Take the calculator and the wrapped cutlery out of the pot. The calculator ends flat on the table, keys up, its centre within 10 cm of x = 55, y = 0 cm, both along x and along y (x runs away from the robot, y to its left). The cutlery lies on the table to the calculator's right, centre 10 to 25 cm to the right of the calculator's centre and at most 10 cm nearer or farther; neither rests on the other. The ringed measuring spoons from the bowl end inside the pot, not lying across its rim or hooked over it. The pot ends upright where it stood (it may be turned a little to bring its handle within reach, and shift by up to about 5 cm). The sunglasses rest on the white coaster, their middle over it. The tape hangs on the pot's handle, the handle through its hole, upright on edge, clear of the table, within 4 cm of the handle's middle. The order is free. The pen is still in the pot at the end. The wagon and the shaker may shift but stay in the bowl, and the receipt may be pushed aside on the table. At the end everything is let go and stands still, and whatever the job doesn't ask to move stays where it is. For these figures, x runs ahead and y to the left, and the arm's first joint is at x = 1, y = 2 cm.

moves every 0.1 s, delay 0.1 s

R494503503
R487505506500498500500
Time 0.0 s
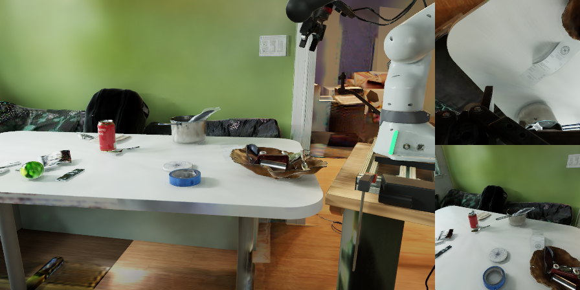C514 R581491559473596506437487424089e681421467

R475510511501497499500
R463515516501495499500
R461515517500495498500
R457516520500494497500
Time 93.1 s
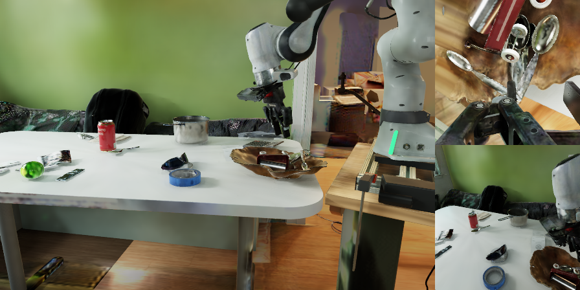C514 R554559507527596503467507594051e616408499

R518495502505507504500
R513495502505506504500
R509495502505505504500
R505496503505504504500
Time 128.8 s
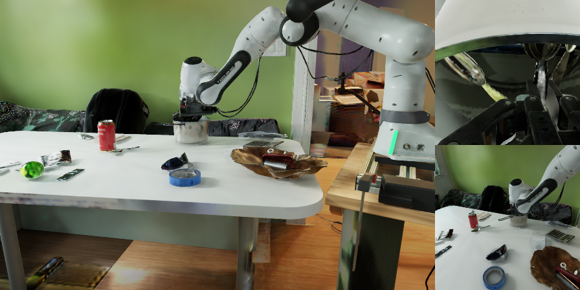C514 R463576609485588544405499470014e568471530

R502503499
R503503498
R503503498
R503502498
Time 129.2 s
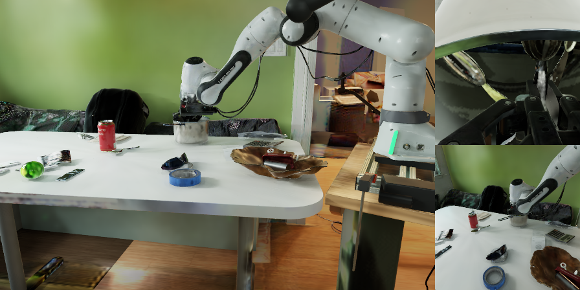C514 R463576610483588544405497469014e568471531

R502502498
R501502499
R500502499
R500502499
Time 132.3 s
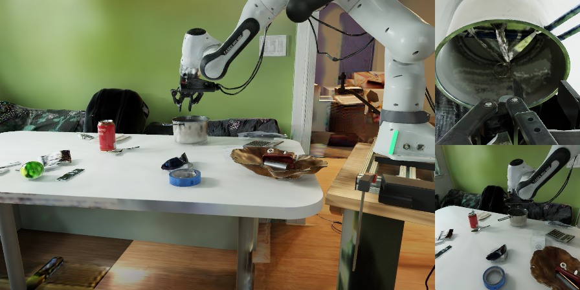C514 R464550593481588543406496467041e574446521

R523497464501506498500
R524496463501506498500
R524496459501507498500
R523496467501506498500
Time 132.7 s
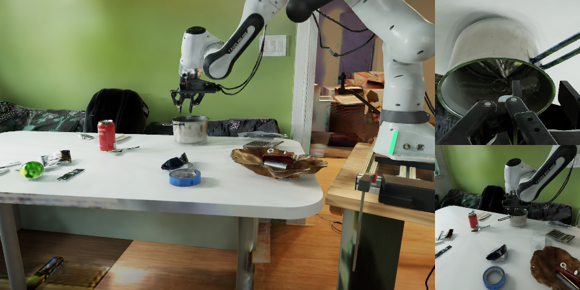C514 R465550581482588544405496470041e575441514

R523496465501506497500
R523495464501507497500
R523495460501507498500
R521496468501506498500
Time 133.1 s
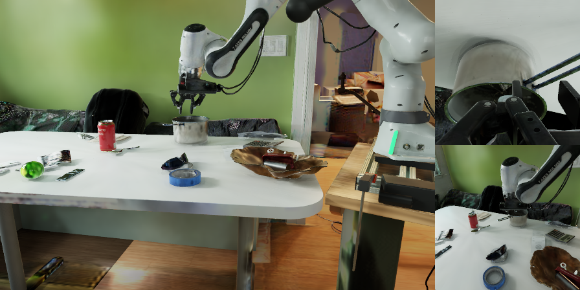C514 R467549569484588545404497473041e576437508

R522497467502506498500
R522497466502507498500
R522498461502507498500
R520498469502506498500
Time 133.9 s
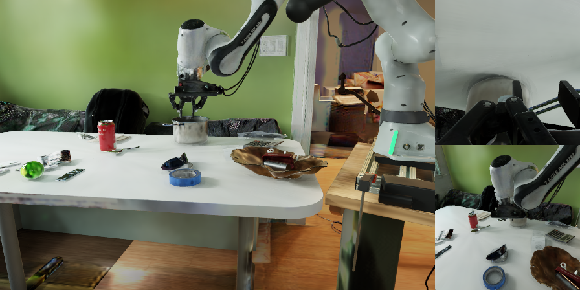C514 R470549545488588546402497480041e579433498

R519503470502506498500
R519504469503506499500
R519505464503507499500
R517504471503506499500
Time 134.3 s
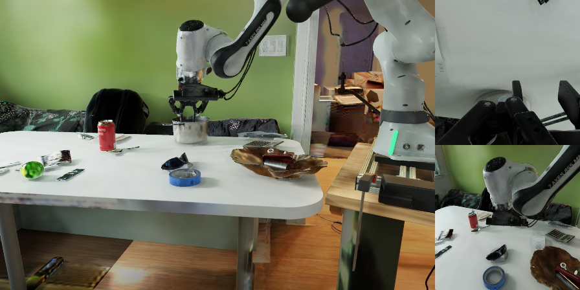C514 R472551534490588547401498484041e579432493

R517504470503506499500
R517505469503506499500
R517507465502506499500
R515506472502505499500
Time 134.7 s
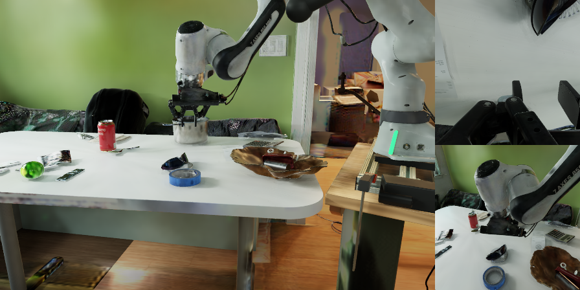C514 R474553522492587548401498487041e579432489

R515507470502506499500
R514508468502506499500
R514510462502507499500
R512510470502506499500
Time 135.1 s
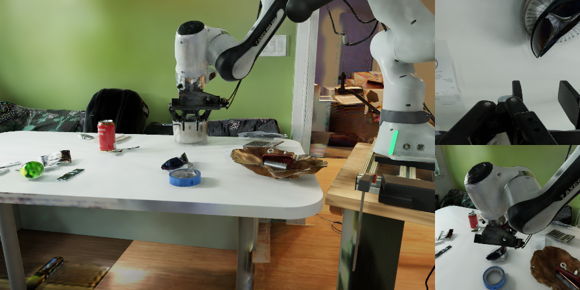C514 R476554511493587549401498490041e580432485

R511511469502506499500
R510513467502507499500
R509514462502508499500
R506512470502507499500
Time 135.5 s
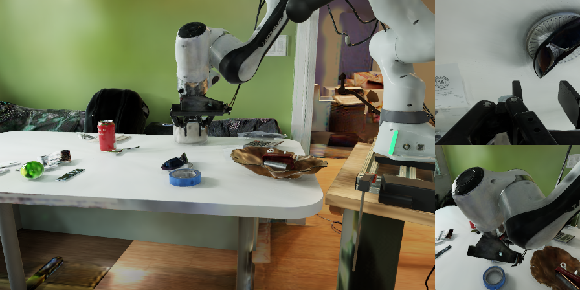C514 R479556500495587550400498493041e580433480

R505513468502507499500
R505516467502507499500
R505518463502507499500
R504516471502506499500
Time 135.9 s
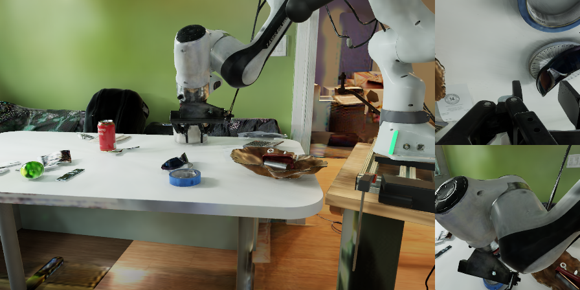C514 R481559489497586550400498497041e580435476

R503516472502506499500
R503515476502507499500
R502515478502507499500
R502514480502506499500
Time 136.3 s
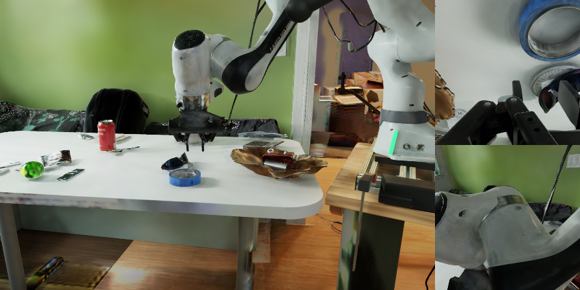C514 R482563479499586551400499499041e578439472

R502513484502505499500
R502511488502505499500
R502509491502505499500
R502508492502505499500
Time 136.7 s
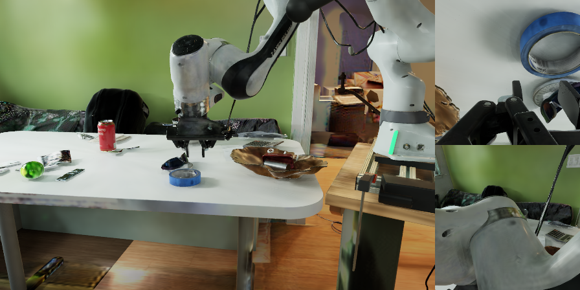C514 R482565474500586551400499501041e577442469

R502507492502505500500
R502507492501505500500
R502508492501505499500
R503507494501504499500
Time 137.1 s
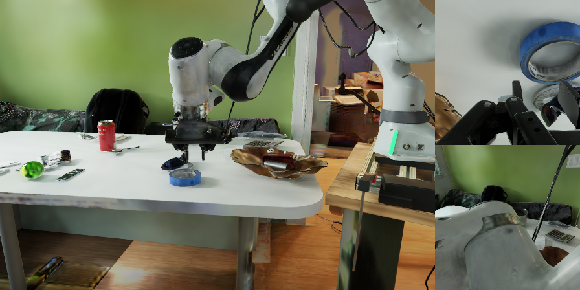C514 R482566471500586552400499502041e577443468

R502506497502504499500
R502505499502504499500
R502504501502504499500
R502504501501504499500
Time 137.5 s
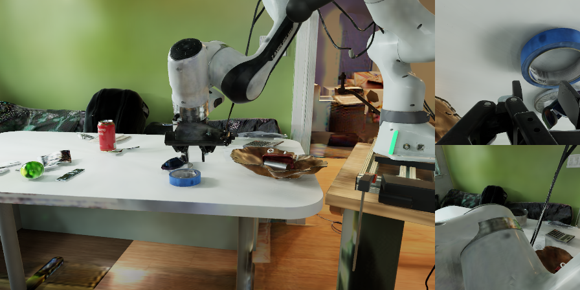C514 R483567469501586552400499503041e576444467

R502504501501504499500
R501504500501503500500
R500503500
hold
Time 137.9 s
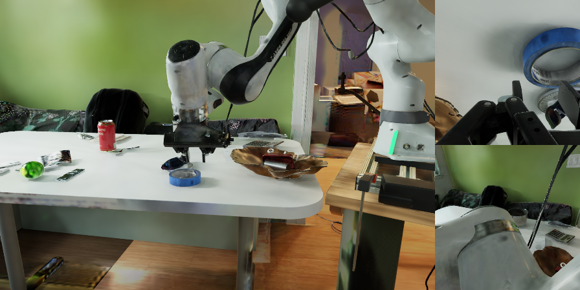C514 R483568470502585553400499505041e576445467

hold
hold
hold
hold
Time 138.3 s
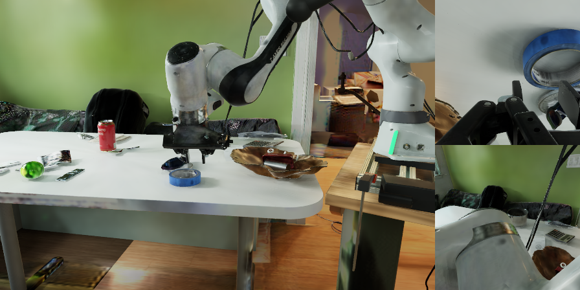C514 R483568470503585553400499506041e576446467

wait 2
R501506505
R501513509
R502524515
R502531517
R501533516
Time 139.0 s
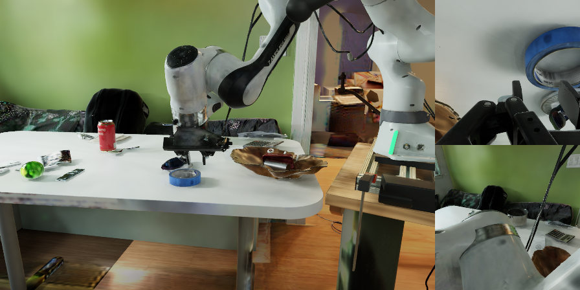C514 R483571472504585553400500507041e575447467

R500527513
R499521511
R499516510500498502500
R498513509500498502500
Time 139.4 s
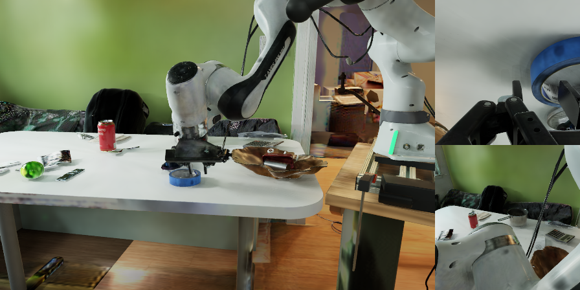C514 R484579476505585553400501508041e572451468

R498512509500497502500
R498511509500497502500
R498510508500497502500
R498510508500497502500
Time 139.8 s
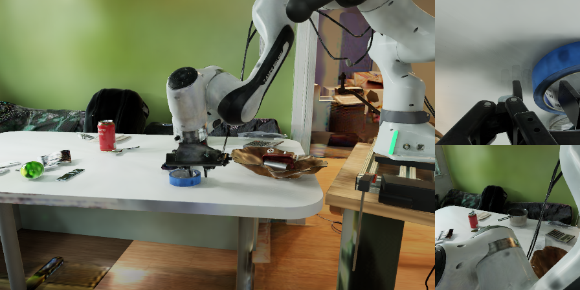C514 R484582477506585552400502508041e571452469

R498510508501497502500
R498508507501497502500
R498505506501497502500
R497503505500497503500
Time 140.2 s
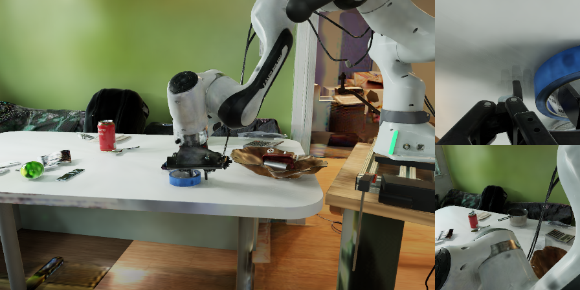C514 R485584479506585552400502508041e571453469

R497502504500498503500
R497501504500498503460
R498501504501498502460
R500501504501498502462
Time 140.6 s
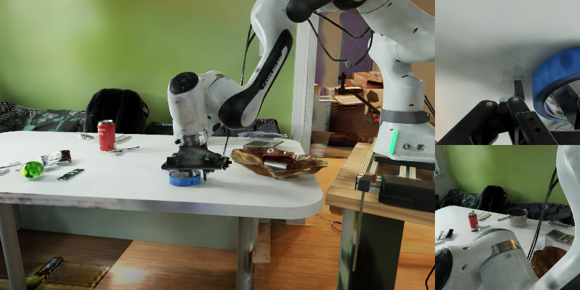C514 R484585479505585552400501507034e571453469

R501500502501498501471
R502499501500499501481
R502499500500500500486
R502499500500500500486
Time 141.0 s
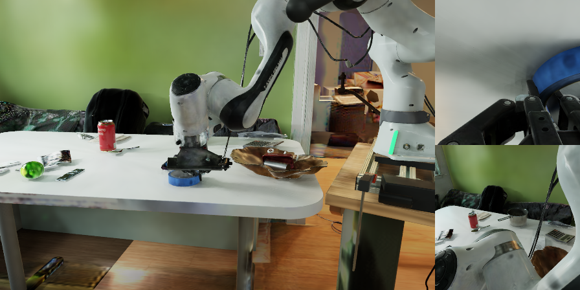C514 R483585480503585553400500506014e571453469

R502499500500500500486
R502499500
R502499500
R502499500
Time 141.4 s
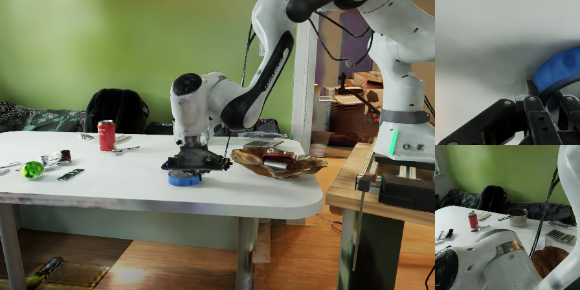C514 R483585480502585553400499506014e571453469

R502499499
R501499499
hold
hold
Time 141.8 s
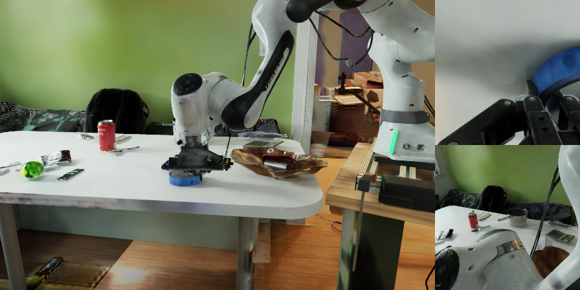C514 R484585480502585553400499506014e571452469

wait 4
R500492501
R499485502
R497469506496501502490
R496455510493502503490
R495448518486502506490
R494448525480503509490
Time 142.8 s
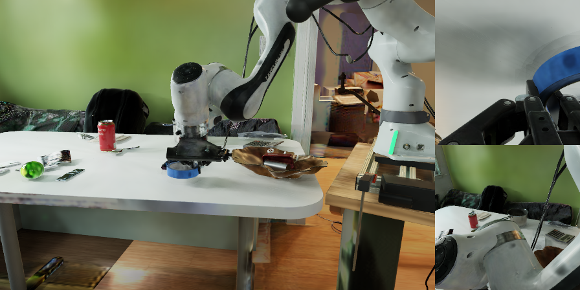C514 R482578480500586550400496507014e573447471

R494459535478502510490
R495470542478502509490
R498482535481501507490
R496489533482500507490
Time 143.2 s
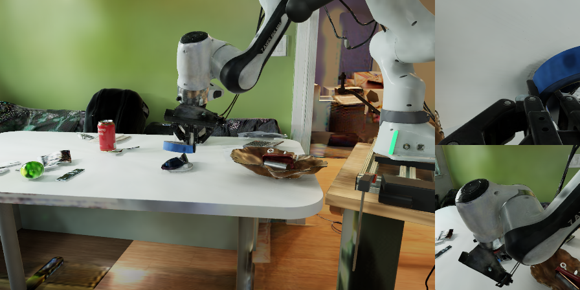C514 R478565491492594534402487513014e578435482

R493491532482500508490
R492492529483499508490
R490490534483500508490
R488488537482500509490
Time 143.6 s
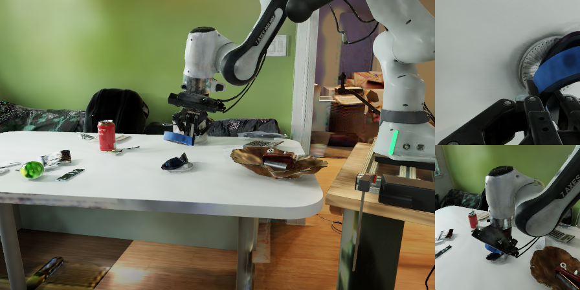C514 R477563500486597520403482518014e580431491

R488489534484500509490
R487488537484500509490
R486488538483500510490
R486488534484500509490
